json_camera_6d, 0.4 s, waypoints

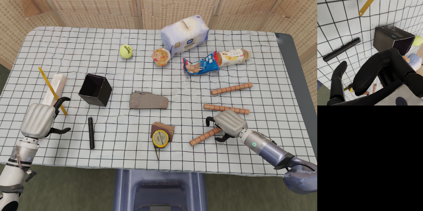R 224 107 693, -45 52 73, -45 -84 32, 52, tips -9 84 128, -20 129 146, -22 77 84, -37 81 73, -51 82 59. L -338 35 625, 47 -9 88, 7 -99 -13, 101, tips 0 63 143, 11 156 147, 16 79 82, 31 83 70, 47 86 60. Camera 739, -1 -36 -93
{"right": {"position": [0.224, 0.107, 0.693], "rotation": [-0.774, 0.184, -0.606, -0.447, -0.837, 0.316], "gripper": 0.052, "thumb": [-0.009, 0.084, 0.128], "index": [-0.020, 0.129, 0.146], "middle": [-0.022, 0.077, 0.084], "ring": [-0.037, 0.081, 0.073], "little": [-0.051, 0.082, 0.059]}, "left": {"position": [-0.338, 0.035, 0.625], "rotation": [-0.879, -0.122, 0.461, 0.068, -0.989, -0.133], "gripper": 0.101, "thumb": [0.000, 0.063, 0.143], "index": [0.011, 0.156, 0.147], "middle": [0.016, 0.079, 0.082], "ring": [0.031, 0.083, 0.070], "little": [0.047, 0.086, 0.060]}}

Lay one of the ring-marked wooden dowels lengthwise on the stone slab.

{"right": {"position": [0.224, 0.121, 0.728], "rotation": [-0.774, 0.186, -0.606, -0.449, -0.836, 0.317], "gripper": 0.049, "thumb": [-0.009, 0.084, 0.128], "index": [-0.020, 0.129, 0.146], "middle": [-0.022, 0.077, 0.084], "ring": [-0.037, 0.081, 0.073], "little": [-0.051, 0.082, 0.059]}, "left": {"position": [-0.338, 0.035, 0.625], "rotation": [-0.879, -0.122, 0.461, 0.068, -0.989, -0.133], "gripper": 0.101, "thumb": [0.000, 0.063, 0.143], "index": [0.011, 0.156, 0.147], "middle": [0.016, 0.079, 0.082], "ring": [0.031, 0.083, 0.070], "little": [0.047, 0.086, 0.060]}}
